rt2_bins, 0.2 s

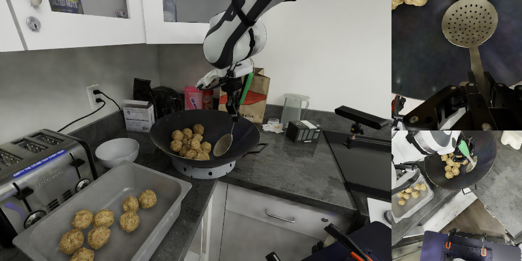R 577 -70 208, -7 -22 -97, 67 -73 12, 17. Camera 47 362 492, 80 -39 -46, -44 -90 1

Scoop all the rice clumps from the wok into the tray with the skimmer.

0 129 131 126 135 127 128 255
